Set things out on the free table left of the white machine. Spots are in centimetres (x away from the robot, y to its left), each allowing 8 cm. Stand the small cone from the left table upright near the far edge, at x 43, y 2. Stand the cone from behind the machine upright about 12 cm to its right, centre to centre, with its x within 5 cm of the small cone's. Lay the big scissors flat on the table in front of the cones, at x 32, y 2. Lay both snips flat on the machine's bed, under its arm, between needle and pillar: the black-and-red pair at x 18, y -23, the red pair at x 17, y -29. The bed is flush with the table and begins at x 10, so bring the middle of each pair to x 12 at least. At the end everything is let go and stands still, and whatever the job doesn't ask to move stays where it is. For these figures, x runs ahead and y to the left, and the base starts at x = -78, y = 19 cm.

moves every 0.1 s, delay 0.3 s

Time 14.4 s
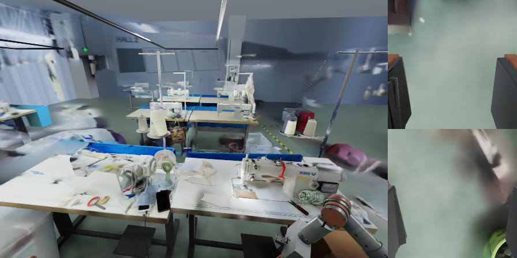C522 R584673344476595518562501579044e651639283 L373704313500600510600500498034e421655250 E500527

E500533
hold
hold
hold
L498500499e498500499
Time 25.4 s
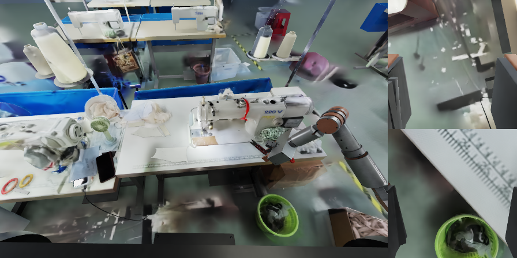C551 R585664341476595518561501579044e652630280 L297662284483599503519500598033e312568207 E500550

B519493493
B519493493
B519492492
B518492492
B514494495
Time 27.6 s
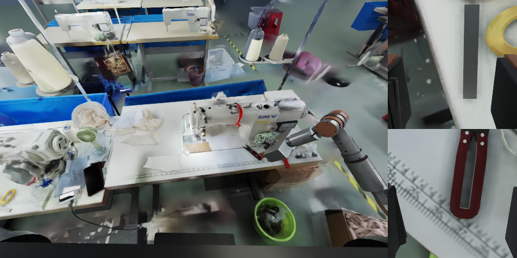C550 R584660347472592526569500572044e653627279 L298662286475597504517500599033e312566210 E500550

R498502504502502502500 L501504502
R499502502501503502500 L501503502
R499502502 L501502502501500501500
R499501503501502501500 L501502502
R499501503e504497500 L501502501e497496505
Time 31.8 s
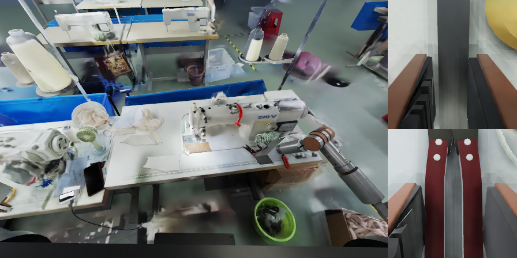C550 R581675353470588536577500564024e653630271 L301680290480598504517500599013e309570220 E500550

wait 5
R500493500 L501494500
R499487500 L500488500
R499485500 L500485500499501499490
R500485501 L500485500
R500486501501499500490 L500486501
R500490501 L500492501
R500495500 L500497500
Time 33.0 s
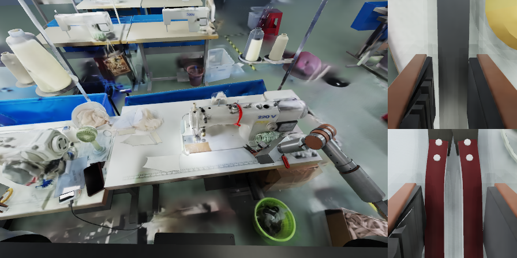C550 R581671352470589535577501564024e653629273 L301675289481598502516501599013e309569218 E500550

R500497500
R500498501e505495503
Re505495503
hold
hold
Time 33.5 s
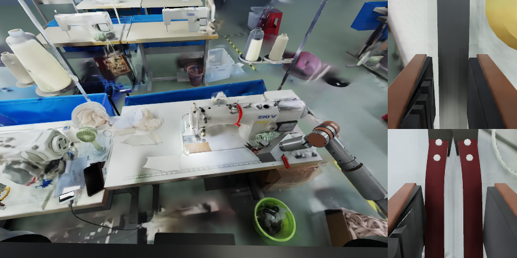C550 R581667352470588536577500564024e654628274 L301673290481598503516501599013e309568218 E500550

hold
R495498502500502501490 L500494501
R490496504500504501490 L501488501501500499490
R487496504500504500490 L502486501
R486495505500504500490 L501486500
R486495505500504501490 L501486501
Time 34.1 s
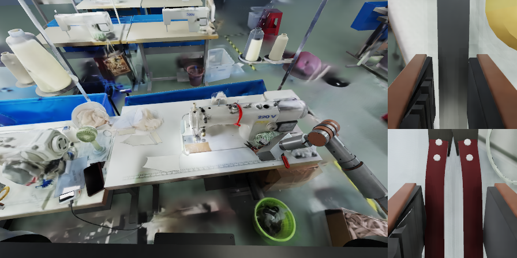C550 R579667353471588537579501562024e653628276 L302670290482598503517500599013e309567217 E500550

R486497506500504501490 L502486502
R486499506500504500490 L502486502500500499490
R486500505500504500490e487502508 L502486502
R486500505500504500490e488501508 L502486502
R487500506501505500490 L503486502500500499490
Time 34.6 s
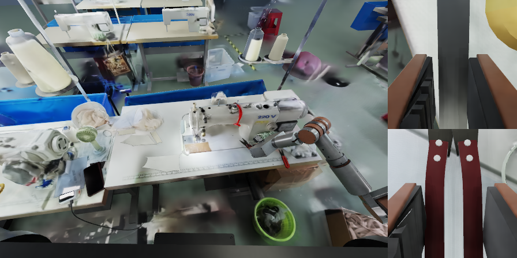C550 R572665356474588539583501555024e644631279 L303663290483598503517500599013e310565215 E500550

R485500505501505501490 L502486502
R485500504500504501490 L502486502
R487500505500504500490 L502487502500500499490
R487500506500504500490 L503487502e499492501
R486500505500504500490 L503486502e499491501
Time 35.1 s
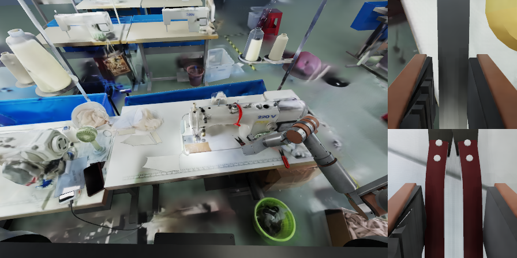C550 R566666359477588541588501548024e636633282 L304656291484599503516500599013e310563214 E500550

R486500505500505500490 L502486502500501499490
R485501505500505501490 L502486502
R485501505500504501490e486499506 L503486502
R486501505500504500490e486499507 L503486502500500499490
R487500506500505500490 L503486503
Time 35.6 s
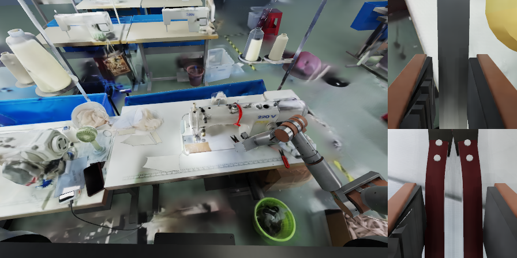C550 R559667362481588543592501540024e626634284 L305649291486599503517500599013e310561214 E500550

R487500504500504500490 L502487503
R487501505500504500490 L503487502500501499490
R486502505500504500490 L503487502e499492502
R486502505500504500490 L503486503e499491502
R486502505500505500490 L503486502500501499490
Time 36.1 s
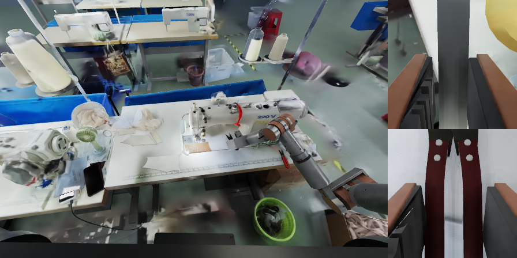C550 R552668364485588544595501532024e618635286 L307642292487599503518500598013e310560214 E500550

R487502505500505500490 L503487502
R486502505500504501490 L503486502
R486501505500504501490 L503486502
R487501505500504500490 L503487503500501499490
R488504504500503500490 L503487503
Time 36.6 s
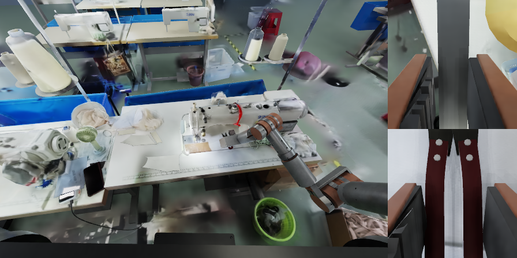C550 R546669367489589545597501523024e608635288 L309634293489599503519500598013e310558214 E500550

R490507504500503500490 L503486503e498493504
R491509504500503500490 L504486503500500499490e498492504
R491508503500503500490 L504487502
R495506501 L504487502500501499490
R498504500 L504487502
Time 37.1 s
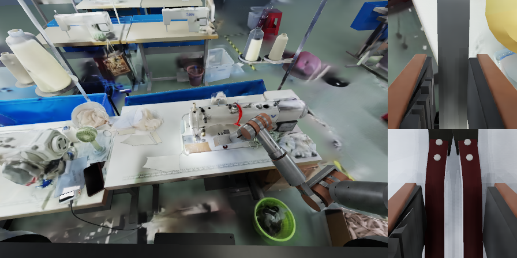C550 R540673369492589546599501517024e602634288 L311627294490600503520499598013e309557216 E500550

R500503500500500500518 L504487503
R500501500500500500518 L504487503500501500490
R500500500500500500512 L505487504
L505487504500501499490e498493506
R502496497 L506487505e498492506
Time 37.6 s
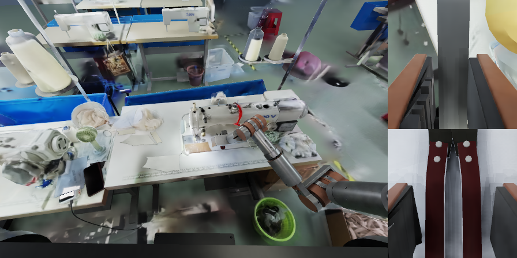C550 R539674370492589546599501515042e600634288 L313621295491600502522500598013e308556218 E500550

R503491494 L506488505500502500490
R504489493 L506489506
R504490494 L506489506500501500490
R508493494 L507490507500502500490
R511496494499501500500 L508492509500503500490
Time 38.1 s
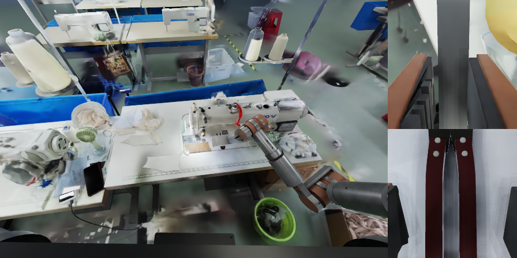C550 R540671368492588546599501515043e601635287 L316614297492600502524500597013e307555222 E500550

R513497495 L508493510500503500490
R512496495 L508493510500503500490
R513497495499501500500 L508493510500503499490e497494511
R513497495 L508493510e498493511
R512496495 L508493508500502500490
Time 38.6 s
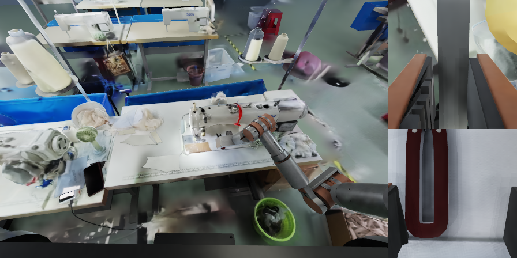C550 R545669365493589545599501515043e604635286 L320610302492600502529500596013e306555228 E500550

R513498495499501499495 L509495509500504500490
R514499496499501499495 L509498510500504500490
R513498497 L509499511500504500490
R513498496499501500500 L509498510500504500490
R514498496 L510498511500504500490
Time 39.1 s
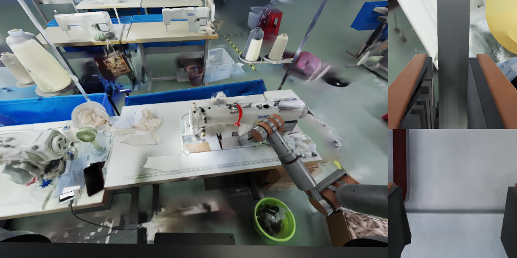C550 R551668362494590544599500513039e609636285 L324607307493600503535500594013e304554235 E500550

R514498496499501500500 L510498511500504500490
R514499496 L510499511500504500490
R513499496499501500500 L509499510501504500490
R513499496 L509499510500504500490
R513498497499501500500 L510499510500504500490
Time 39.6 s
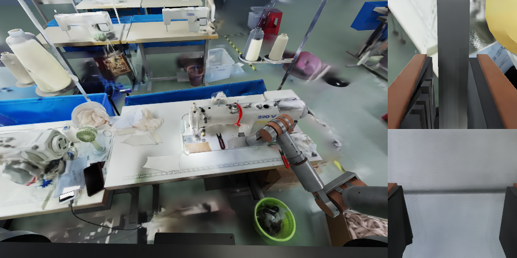C550 R558667360494590543599501511039e614636284 L330607312493600503542500591013e304554242 E500550

R514498496 L511500510500505500490e500496513
R514498496499501499500 L511500509500505500490
R514499496 L510501508500504501490
R514498497499500500500 L510500510500505501490
R514499496498501500500e516496503 L511500510500505500490
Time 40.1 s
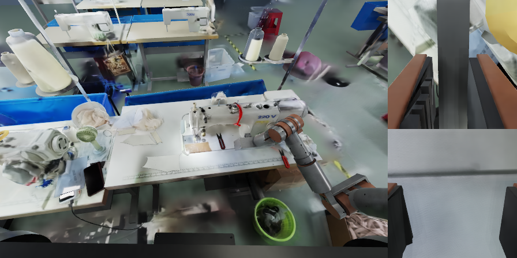C551 R566666357496591541600500509039e620636283 L335606317494600504549500587013e304554250 E500550

R513499497e516495503 L511500509500504500490
R514498498 L510500509500504500490
R514498497499501500500 L511501509501505500490
R515499497 L511501509501505500490
R514499497499500500500 L511500508500505500490
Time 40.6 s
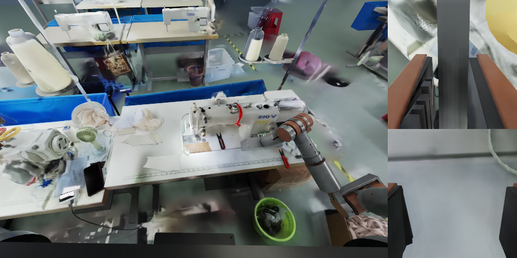C551 R572665355496592539600501509039e626635283 L340607322493600504556500583013e304555257 E500550

R514499497499500499500 L511500508500504500490
R514498497499501499500 L512501509500504500490
R514498497e517494502 L512501509500505501490
R513499497499501500500e518493502 L510500508500505501490
R514499498 L511500508500504500490
